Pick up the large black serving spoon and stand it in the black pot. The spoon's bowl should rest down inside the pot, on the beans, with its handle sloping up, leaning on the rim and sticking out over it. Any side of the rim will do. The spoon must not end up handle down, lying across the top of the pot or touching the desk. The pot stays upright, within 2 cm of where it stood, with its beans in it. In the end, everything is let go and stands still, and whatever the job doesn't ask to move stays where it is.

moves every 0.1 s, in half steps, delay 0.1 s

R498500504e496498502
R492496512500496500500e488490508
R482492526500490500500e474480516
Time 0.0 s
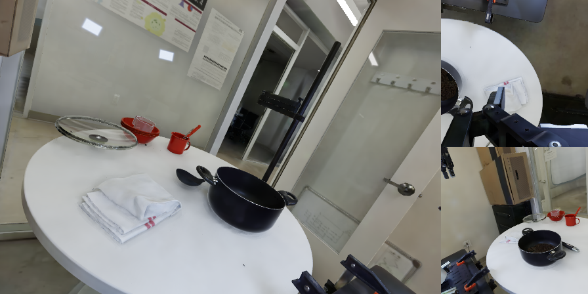C513 R532448312490599493433488427088e639395253

R469488548500484500500e454466531
R453482575500478502500e432454545
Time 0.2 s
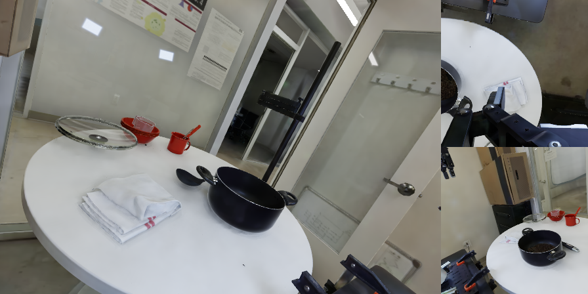C513 R531448313490599493435488425088e638394254

R441482603500474500500e413442563
R431486627500470500500e393436581
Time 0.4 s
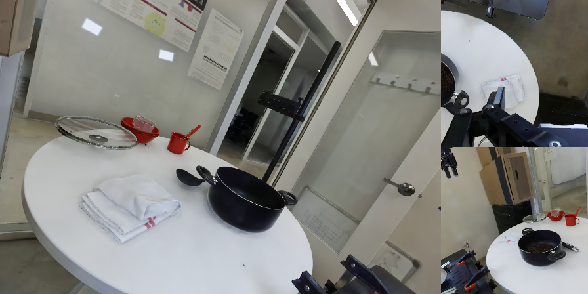C513 R527447320489599492440487421088e633390258

R426492649498464500500e379436601
R420502671498460500500e367440619
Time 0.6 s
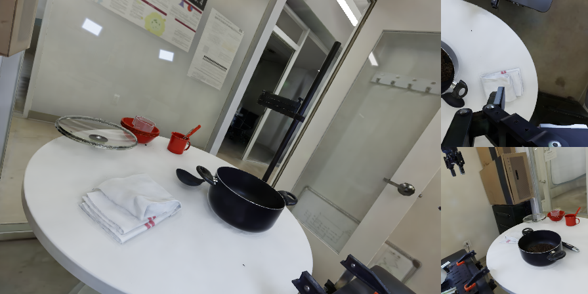C513 R524447327490599492445487417088e627387262

R420514693498458500500e360450640
R422530713498456500500e354462656
